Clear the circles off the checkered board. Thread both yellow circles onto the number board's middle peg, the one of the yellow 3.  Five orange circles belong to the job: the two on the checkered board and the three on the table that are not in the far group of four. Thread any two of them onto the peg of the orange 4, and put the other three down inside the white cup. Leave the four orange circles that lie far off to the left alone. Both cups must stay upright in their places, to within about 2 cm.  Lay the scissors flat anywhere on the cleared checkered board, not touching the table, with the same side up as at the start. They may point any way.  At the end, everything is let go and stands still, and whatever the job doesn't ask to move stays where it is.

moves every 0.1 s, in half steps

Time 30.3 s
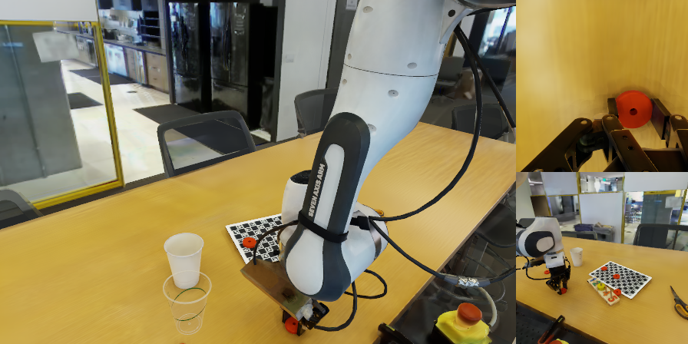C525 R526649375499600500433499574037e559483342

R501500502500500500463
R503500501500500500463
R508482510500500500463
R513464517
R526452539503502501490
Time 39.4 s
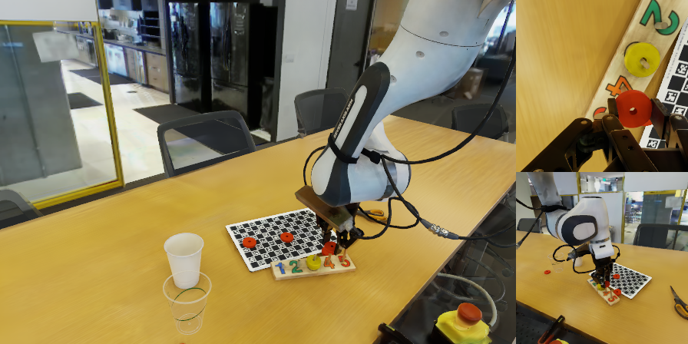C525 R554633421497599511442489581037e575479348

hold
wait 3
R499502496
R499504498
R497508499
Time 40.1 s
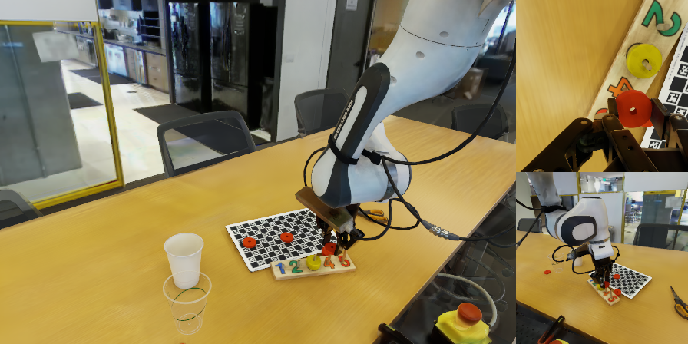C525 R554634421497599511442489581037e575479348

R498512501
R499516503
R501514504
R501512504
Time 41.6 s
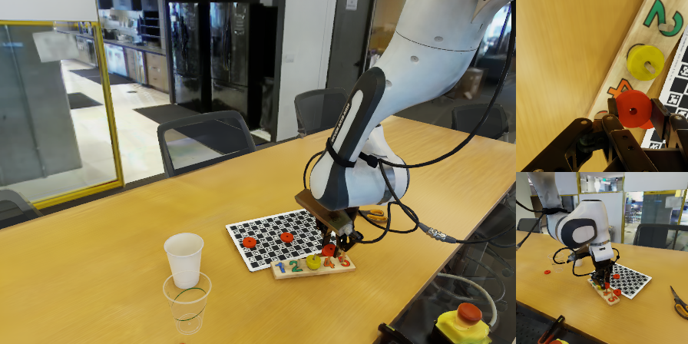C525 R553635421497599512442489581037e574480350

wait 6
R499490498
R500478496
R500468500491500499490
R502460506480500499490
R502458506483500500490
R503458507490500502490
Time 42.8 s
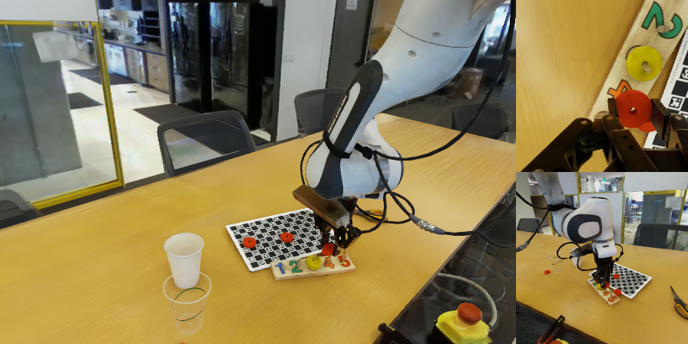C525 R553634422497600504442495582037e575480350

R506470504
R508480499
R508482499
R506488498
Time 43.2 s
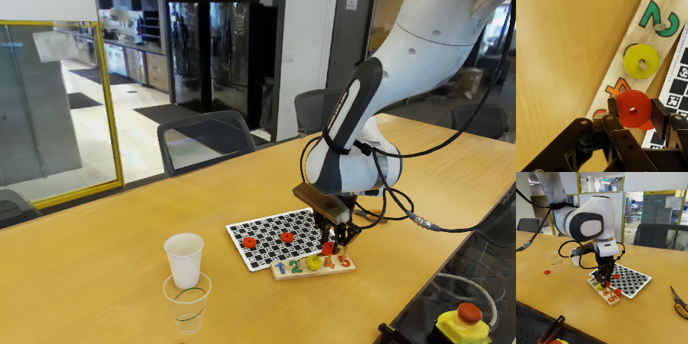C525 R553634422497600503442496581037e575480350

R506494498
R504494499
R504492500
R503488503
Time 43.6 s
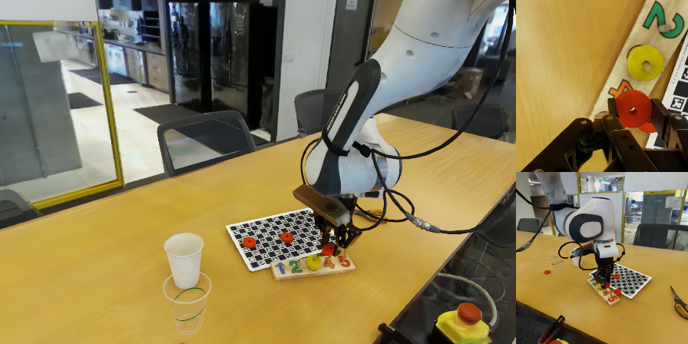C525 R553635421497600502442497581037e575481350

R504484505
R502484506
R502484506
R502484506
R501484504
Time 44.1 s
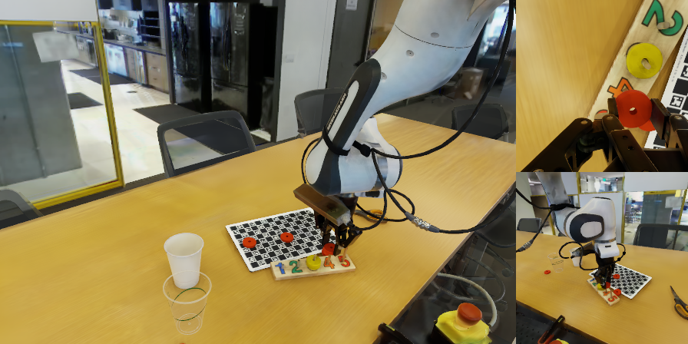C525 R554635422497600503442496582037e575481350

R500486500
R499488498
R500492494
R503496492
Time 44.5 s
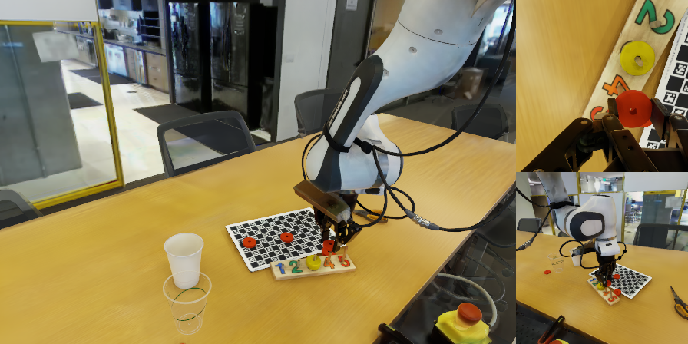C525 R553633423496600504442495582037e575480350

R503500490
R503502492
R502502495
hold
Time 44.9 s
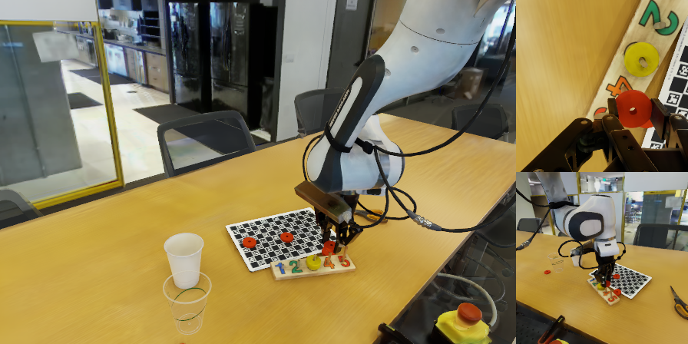C525 R553633422496600503442495582037e576480349

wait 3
R501500497508500499490
R500500494517500500490
R500502494517500500490
R498504494513500499490
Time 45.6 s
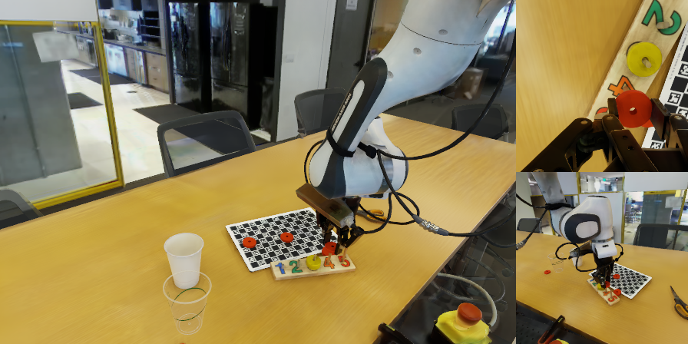C525 R554634421496600507442492581037e576479349

R497506499509502501490
R496508506508502499490
R495512508506502500490
R495516508506502500490
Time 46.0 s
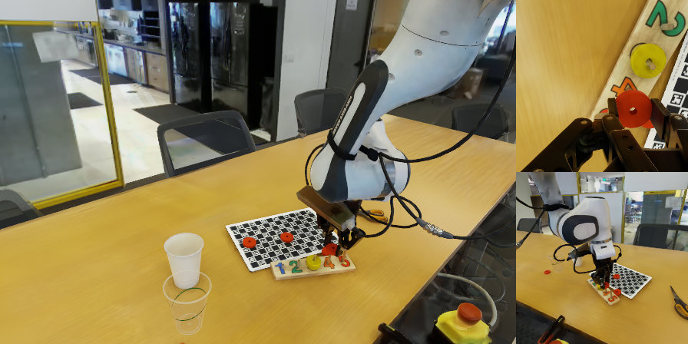C525 R554634420496600508442491581037e576479348

R495516508506502500490
R495516508506502500490
R495516508
R493514509
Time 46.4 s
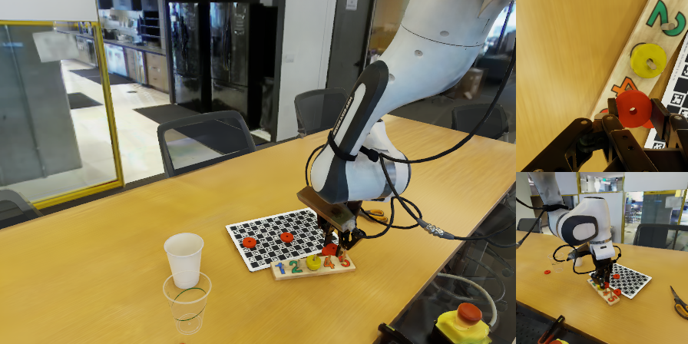C525 R554634420496600508442491581037e576479348

R493514509
R493514509
R494514507
R496512506
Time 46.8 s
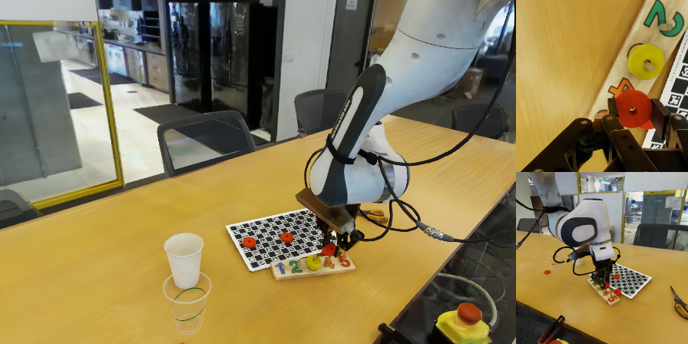C525 R554635421496599510442489580037e575480349

R497508503
R500502504
R498498505
R498496505
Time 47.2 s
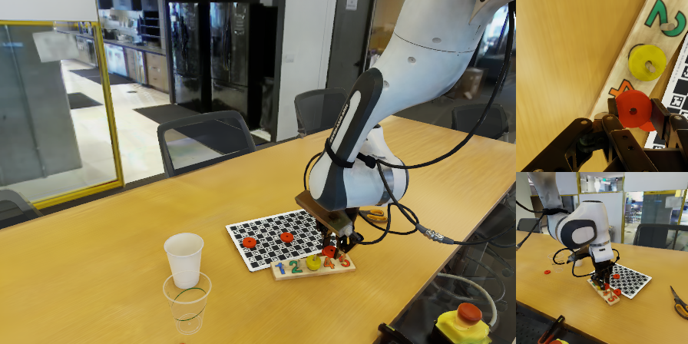C525 R554636421497599511442489581037e574481350

R500496504
hold
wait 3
R502510499
R500522500
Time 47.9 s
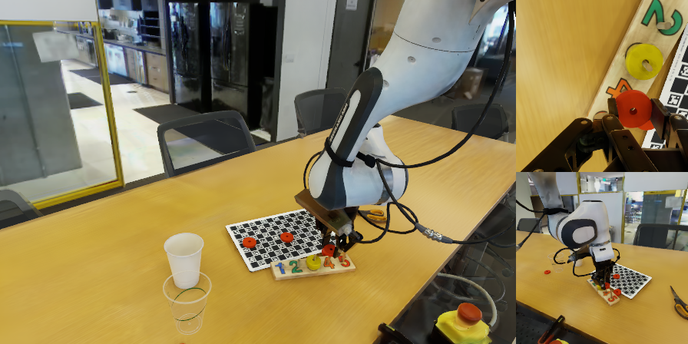C525 R553636421496599511443489581037e574481351

R498534501
R498542505
R498540507
R499534509
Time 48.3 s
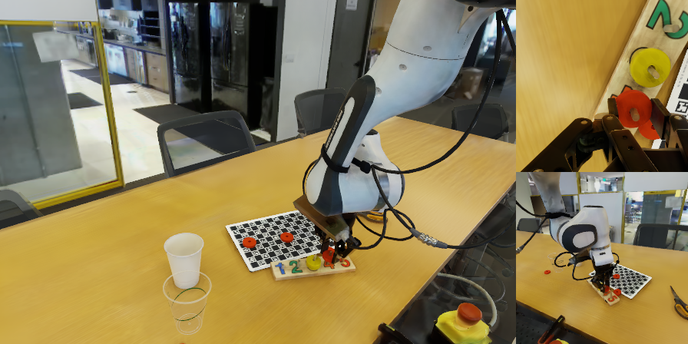C525 R553640421496599510444490582037e573483353

R499526509
R499516509
R501510508503496501516
R500504506503496501516
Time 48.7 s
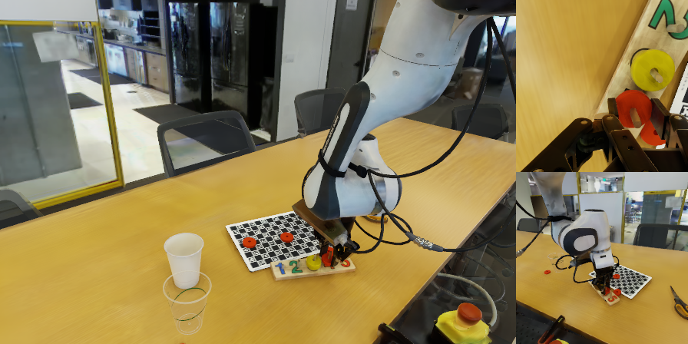C525 R553643421497599510444490583040e572485356

R501478504502494499516
R502454499502494499509
R496426501500494500500
R491404499497494499500
